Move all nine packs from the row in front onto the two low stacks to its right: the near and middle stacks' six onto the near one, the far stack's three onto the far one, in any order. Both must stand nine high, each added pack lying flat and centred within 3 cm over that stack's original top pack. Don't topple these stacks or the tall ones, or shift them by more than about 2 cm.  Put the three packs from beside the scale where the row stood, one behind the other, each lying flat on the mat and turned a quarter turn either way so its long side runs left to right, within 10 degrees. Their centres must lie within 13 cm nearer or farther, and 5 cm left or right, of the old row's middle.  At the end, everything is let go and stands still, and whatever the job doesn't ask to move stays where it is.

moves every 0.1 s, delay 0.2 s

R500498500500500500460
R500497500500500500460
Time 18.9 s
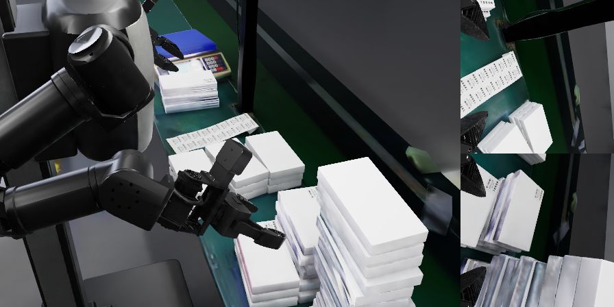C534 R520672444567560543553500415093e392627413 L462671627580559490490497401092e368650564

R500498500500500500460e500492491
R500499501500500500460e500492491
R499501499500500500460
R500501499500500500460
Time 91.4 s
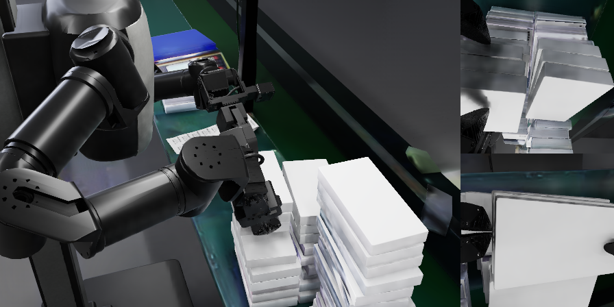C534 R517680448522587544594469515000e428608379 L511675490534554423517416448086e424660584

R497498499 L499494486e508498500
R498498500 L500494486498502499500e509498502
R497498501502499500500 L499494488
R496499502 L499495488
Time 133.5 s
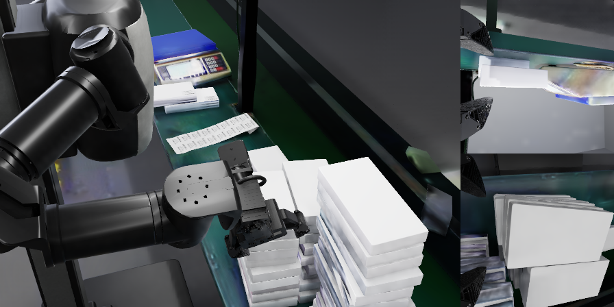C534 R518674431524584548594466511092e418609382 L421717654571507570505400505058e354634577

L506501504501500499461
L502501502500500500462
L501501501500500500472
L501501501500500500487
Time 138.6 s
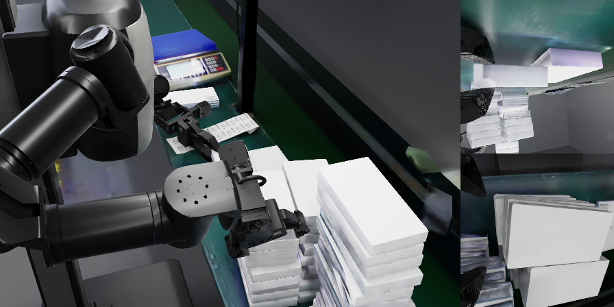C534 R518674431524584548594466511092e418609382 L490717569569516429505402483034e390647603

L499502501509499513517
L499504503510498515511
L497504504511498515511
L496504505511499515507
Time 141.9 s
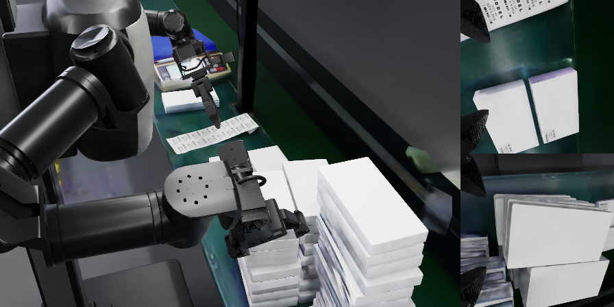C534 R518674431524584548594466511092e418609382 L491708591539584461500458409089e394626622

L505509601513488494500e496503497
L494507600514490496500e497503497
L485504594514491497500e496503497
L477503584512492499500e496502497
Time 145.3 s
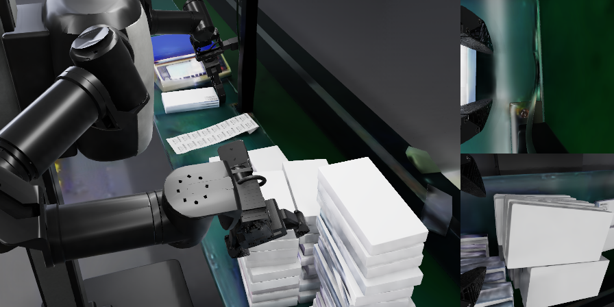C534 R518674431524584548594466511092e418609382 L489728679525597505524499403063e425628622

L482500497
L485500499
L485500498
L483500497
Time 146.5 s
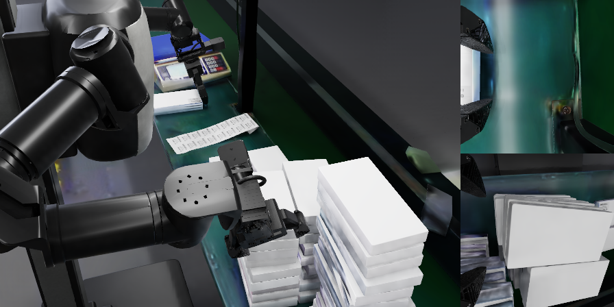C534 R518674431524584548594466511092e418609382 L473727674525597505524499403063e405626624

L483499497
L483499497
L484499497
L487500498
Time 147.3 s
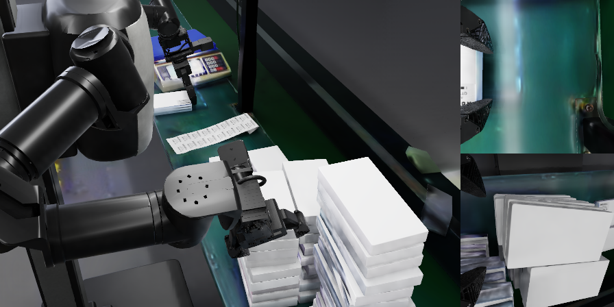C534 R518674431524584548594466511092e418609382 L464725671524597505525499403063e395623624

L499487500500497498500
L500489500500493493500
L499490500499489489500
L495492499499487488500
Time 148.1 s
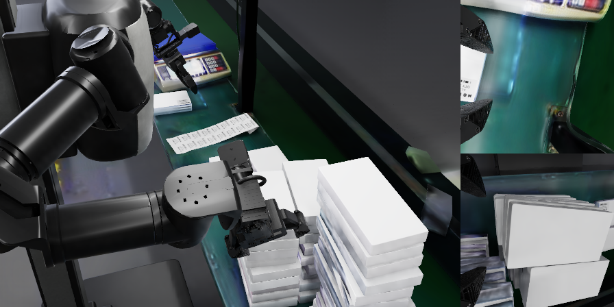C534 R518674431524584548594466511092e418609382 L464715671543589513546491412063e381630614

L497491500500487488500
L497491500499487488500
L497491500499487487500
L497491500500487487500
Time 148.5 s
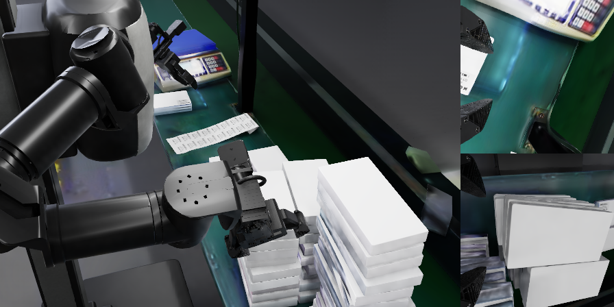C534 R518674431524584548594466511092e418609382 L463711671554582520557482420063e375638604

L496492500499487488500
L497491500499488488500
L498490501500487488500
L499494500500492493500
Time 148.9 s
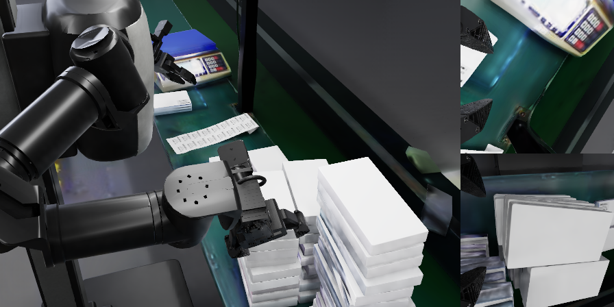C534 R518674431524584548594466511092e418609382 L462708671563571530567469432063e372645591

L500498499500498498500
L501498501
hold
hold
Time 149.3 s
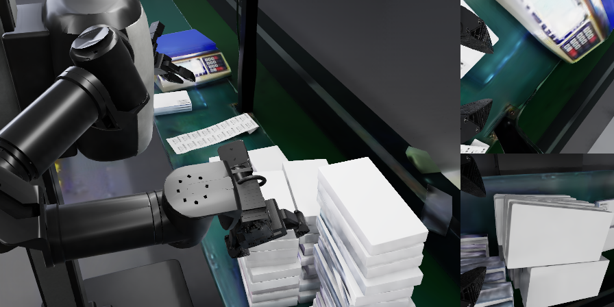C534 R518674431524584548594466511092e418609382 L462706671567565537570462440063e372649583

hold
L502500497499501499500e499499500
L508502488496502496500e497498500
L514505475493504492500e493495499
L517508463490506490500e489493498
L516509454486507488500e487491498
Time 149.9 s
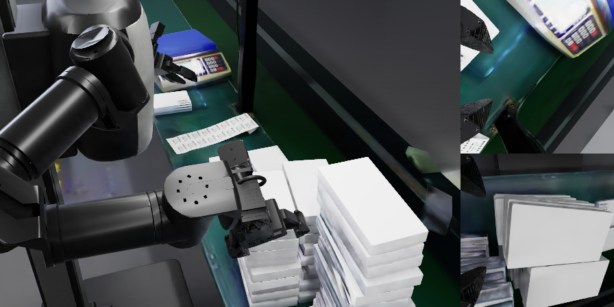C534 R518674431524584548594466511092e418609382 L465705668571562533567456440063e371649583

L514507450483506485500e484489498
L507506449481503484500e482486496
L499506451480500483500e480484495
L490506458479497483500e480483496
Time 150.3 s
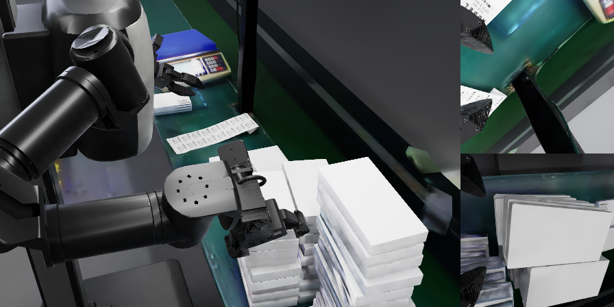C534 R518674431524584548594466511092e418609382 L473705649586549515549431447063e366645582

L479508468478493485500e480481496
L468510480479488487500e480480496
L457514489481485489500e480478495
L446519497483482492500e481478496
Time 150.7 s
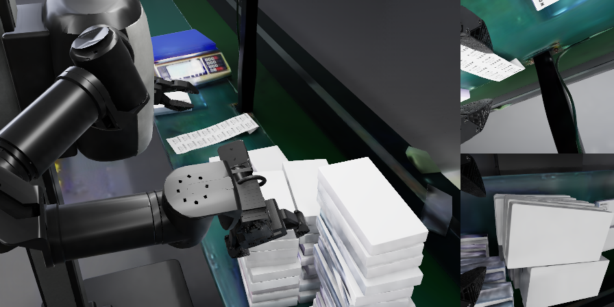C534 R518674431524584548594466511092e418609382 L470704636595529509531409471063e359639580

L436523504486480496500e483477496
L429525506489480499500e484478496
L426525507492480502500e486479497
L426523506495482504500e488481498
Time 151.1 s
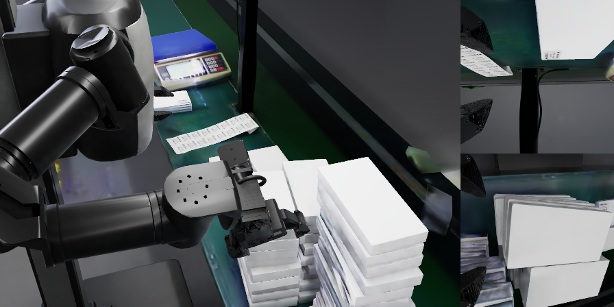C534 R518674431524584548594466511092e418609382 L447710637592518533518402504063e351630578

L430520504496484505500e491483499
L440516503497487505500e493486499
L455510500499491504500e495490499
L472506499500495503500e497493500
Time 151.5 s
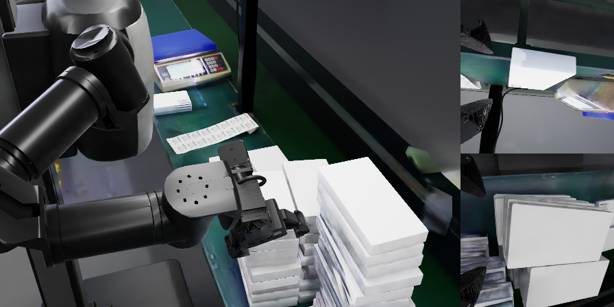C534 R518674431524584548594466511092e418609382 L421717641581524554519403515063e347623577

L489503499e499497500
L498501500
hold
hold
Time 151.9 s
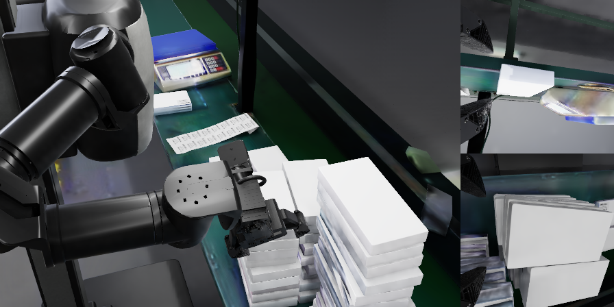C534 R518674431524584548594466511092e418609382 L408719641575527560521404517063e345620577

hold
L503504504502498498500
L506507507504496495500
L509508507505495494500
L506507505503497496500
L507505506503497496500
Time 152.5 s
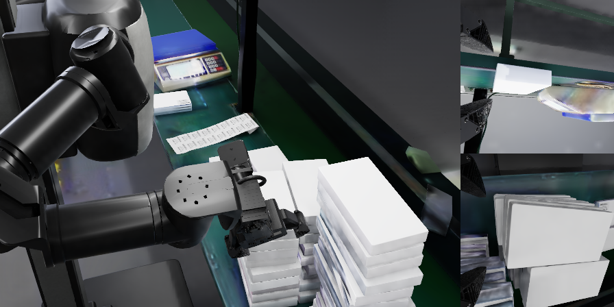C534 R518674431524584548594466511092e418609382 L409720643574523563518403514063e347624576

L508505508504497496500
L511506508504497495500
L509506508504497496500
L510504508502498497494
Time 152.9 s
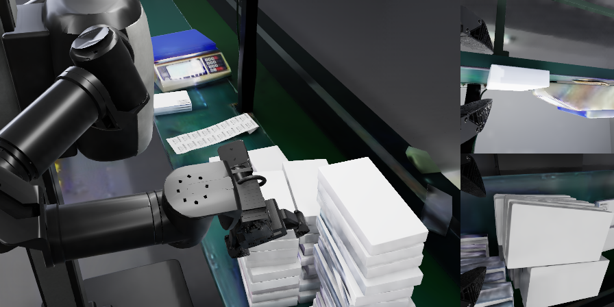C534 R518674431524584548594466511092e418609382 L412723646572514568510401509063e352633575

L511502509502499497494
L509501508
L510501509501500498495
L511501510501500498500
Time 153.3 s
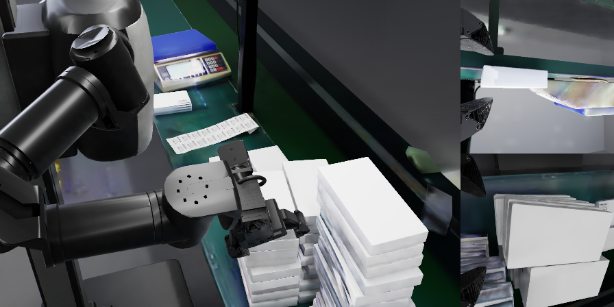C534 R518674431524584548594466511092e418609382 L416724649571509570506400506059e357638576

L510500509
L506499504501500499461
L502499501501500500462
L502500501501500500472
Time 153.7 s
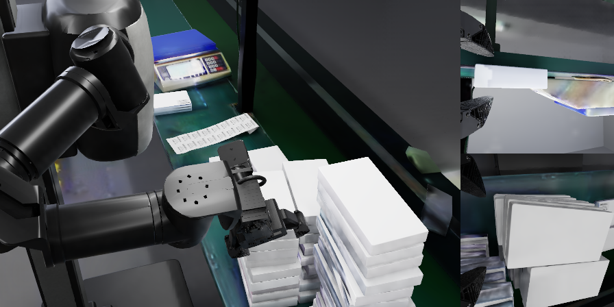C534 R518674431524584548594466511092e418609382 L420725653571506570504400504051e360641578

L502501501500500500487
L501500500500500500487
L501500499499500500487
L501494499499504500490
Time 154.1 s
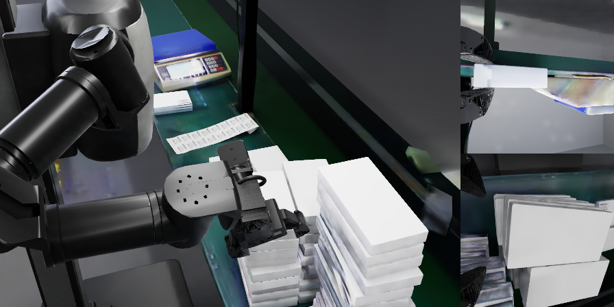C534 R518674431524584548594466511092e418609382 L420724654571505570504400503031e360641578

L501489498499507501490
L500485498500508502490
L501485498499508501490
L501487500499506500490
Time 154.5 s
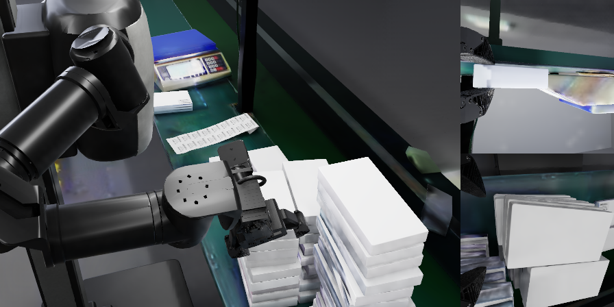C534 R518674431524584548594466511092e418609382 L420722653575506566505400504031e358638580

L501487498500509500490
L502486494500512500490
L501488497500511501490
L501488496500512501490
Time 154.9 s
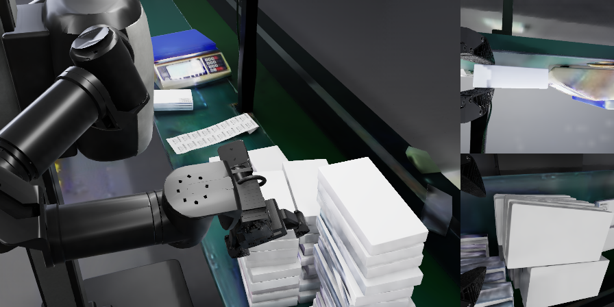C534 R518674431524584548594466511092e418609382 L421716651583508556506400505030e356632585

L502486495500513501490
L501489496500511501490
L500494498500506500490
L500498500
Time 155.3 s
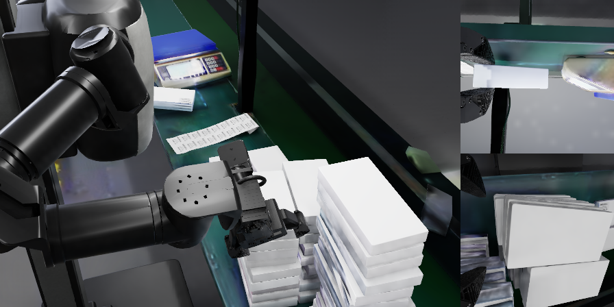C534 R518674431524584548594466511092e418609382 L422712649591509541508400504030e356627592

hold
hold
L501498500
L501498500
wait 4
L506501494499502499490e500501499
L524502477497508499490e502502500
L546502454496517498490e503503502
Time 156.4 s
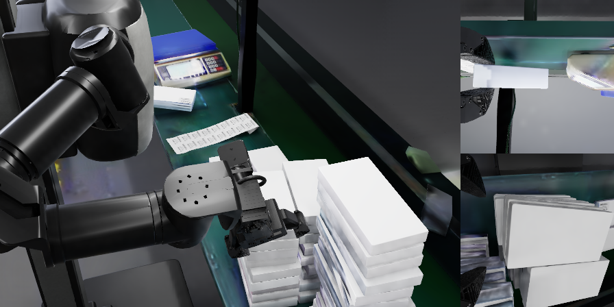C534 R518674431524584548594466511092e418609382 L422711649593509537508400504030e356626594

L561500431495525497490e506506503
L566496414495530498490e508507505
L562491402497534498490e508507505
L552488397500537497490e510508506
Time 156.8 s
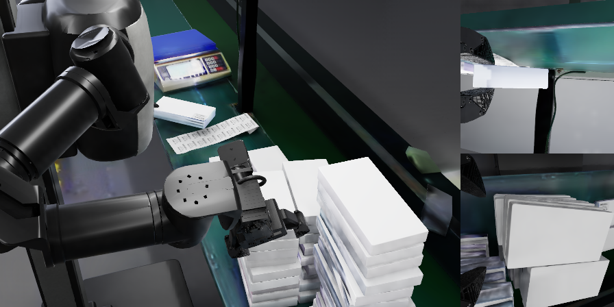C534 R518674431524584548594466511092e418609382 L441712626599509508509401507030e358628595

L539487401504537497490e511509506
L526489411507534498490e510507506
L514491425509530498490e508506505
L506494441510525498490e507505504
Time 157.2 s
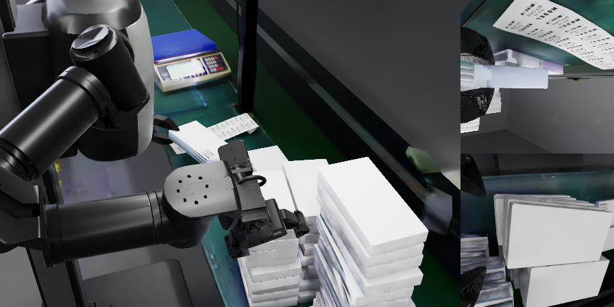C534 R518674431524584548594466511092e418609382 L459709583589509456510400500030e361630597

L503497460509518498490e506504503
L502498477505511498490e504503502
L502499491502504499490e503502501
L502500498
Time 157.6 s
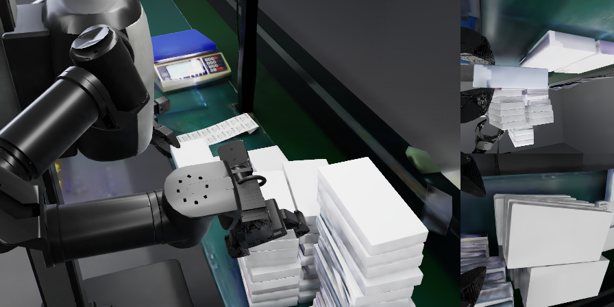C534 R518674431524584548594466511092e418609382 L461707561571515431505401484030e364632598

hold
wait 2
L501506501
L502512502500501500490
L502515502
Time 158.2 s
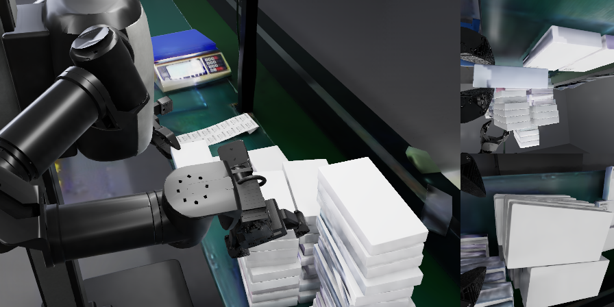C534 R518674431524584548594466511092e418609382 L461708560570515430504402483030e365633599

L503510501
L502510500500501500490
L502513501
L503515501499501501490
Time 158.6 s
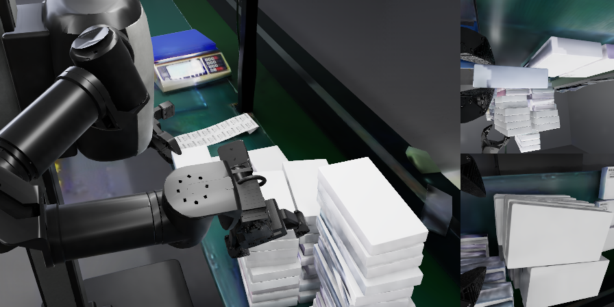C534 R518674431524584548594466511092e418609382 L461712561569516429505402483030e367635599

L503510500
L503502499500500500514
L501498498500500500505
L501499499503499505518
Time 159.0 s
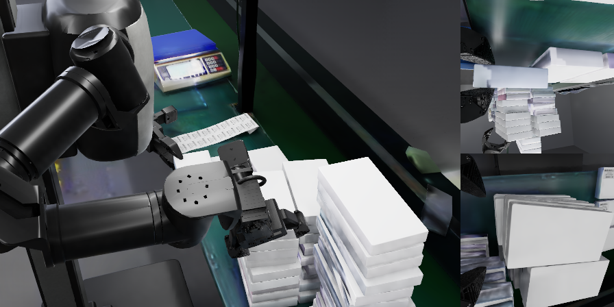C534 R518674431524584548594466511092e418609382 L462717561567516428505402483031e371638599

L501502500507498510514
L499503501509498513517
L498504501510498514510
L497505503511498514511
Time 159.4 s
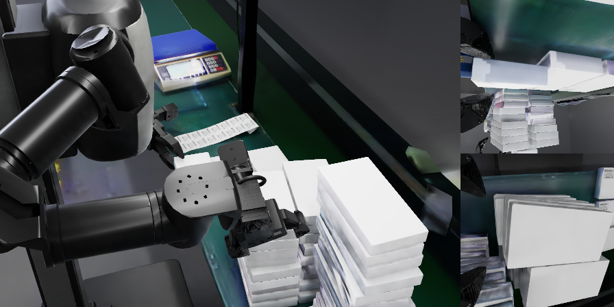C534 R518674431524584548594466511092e418609382 L463717561567527431516404477048e368636599

L496505505511498514507
L493503507510499512506
L491502509509500510500
L491503509509500508500
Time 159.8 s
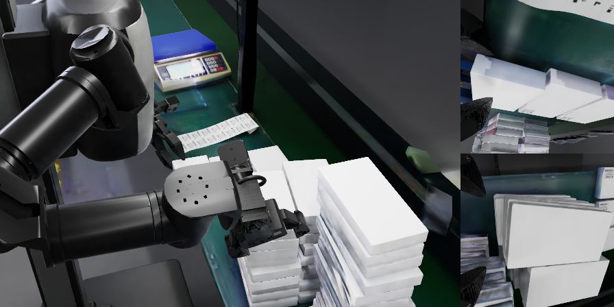C534 R518674431524584548594466511092e418609382 L461720562560552439536414463060e363631599

L494496506507501505513
L496489504506503502513
L497486504506504501510
L497486504506504502500
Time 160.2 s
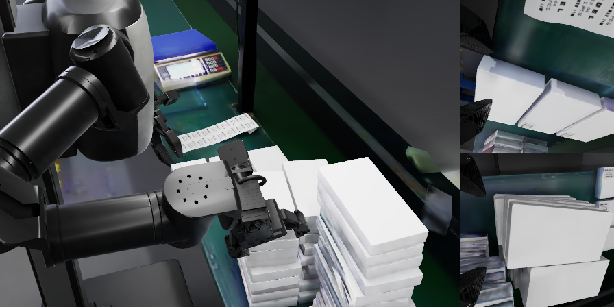C534 R518674431524584548594466511092e418609382 L459720565554564445544423454068e361627600

L496487503506504502500
L497490503505502501500
L497490502504502501516
L498488502505503501516
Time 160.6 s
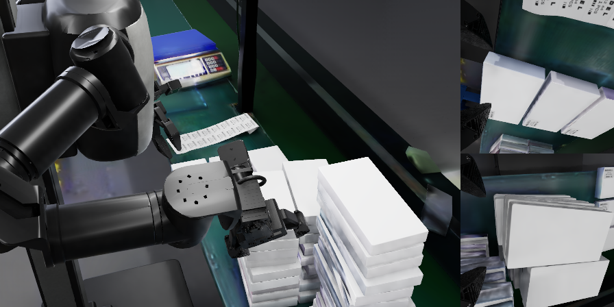C534 R518674431524584548594466511092e418609382 L458714566550569448543428445074e359622602

L498486503505504501512
L498486503505504501505
L498487503506504501500
L498486502505504500500
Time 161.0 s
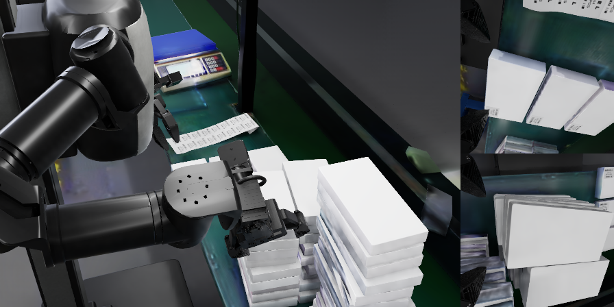C534 R518674431524584548594466511092e418609382 L457710566547573450542432440089e358619603

L498489502504503500500
L499496502
hold
hold
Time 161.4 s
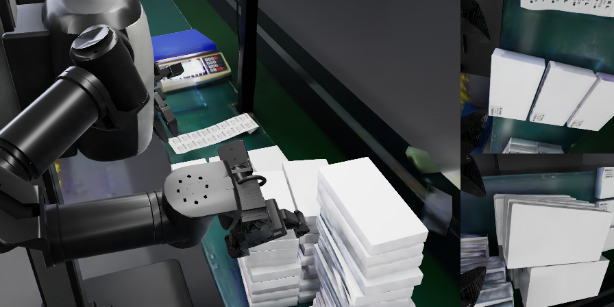C534 R518674431524584548594466511092e418609382 L456704567544576453539436433090e358616604

hold
hold
hold
hold
